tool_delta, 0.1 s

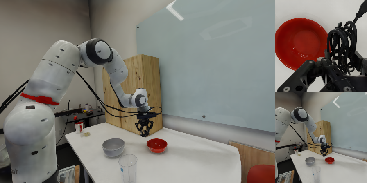R 37 363 824, 4 100 0, -99 4 -12, 43. Camera 511, 0 5 100, 100 6 0

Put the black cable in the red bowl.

R502465506495500506460
